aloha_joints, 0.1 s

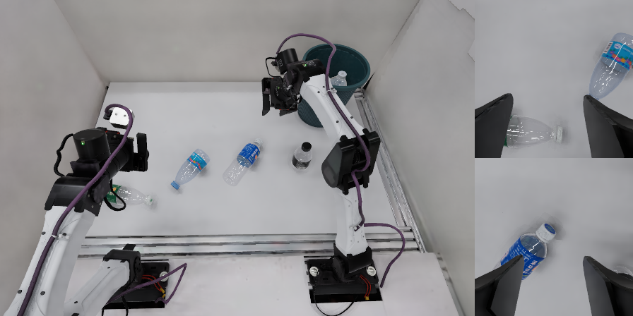R joints 18 129 133 -64 -3 15, 484 -125 178, 45 21 -87, 11 -98 -18, 56. L joints -6 51 54 -33 1 5, 288 283 245, 86 -9 -51, -14 -99 -7, 67. Camera -108 11 854, 52 -2 -86, -2 -100 1
[-0.099, 0.893, 0.940, -0.580, 0.018, 0.094, 0.71, 0.308, 2.254, 2.317, -1.121, -0.061, 0.270, 0.59]

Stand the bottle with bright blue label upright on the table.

[-0.099, 0.893, 0.940, -0.580, 0.018, 0.094, 0.70, 0.364, 2.344, 2.353, -1.257, -0.016, 0.538, 0.60]
